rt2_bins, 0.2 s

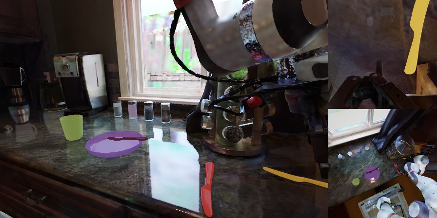R 359 -545 63, 1 -29 -96, 98 -20 7, 60. Camera -36 -393 252, 88 41 -23, 42 -91 -3

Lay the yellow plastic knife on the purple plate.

0 135 126 120 136 126 128 71
